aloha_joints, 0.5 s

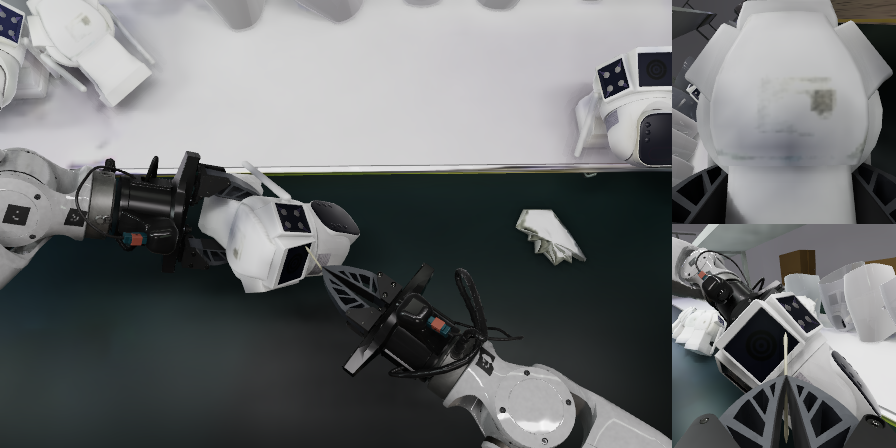R joints -106 -39 47 -120 29 -11 -1, 301 7 155, 61 78 -12, 77 -63 -11, 1. L joints 52 -31 -26 -86 -12 -44 -43, 372 103 133, 1 -90 -44, -73 29 -62, 65. Camera 144 1 836, 31 0 -95, 0 -100 0
[0.910, -0.542, -0.453, -1.504, -0.203, -0.760, -0.752, 0.73, -1.843, -0.674, 0.829, -2.088, 0.509, -0.190, -0.012, 0.02]

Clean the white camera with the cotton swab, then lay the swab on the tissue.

[0.910, -0.542, -0.453, -1.505, -0.203, -0.760, -0.752, 0.28, -1.836, -0.677, 0.831, -2.053, 0.519, -0.211, 0.008, 0.00]
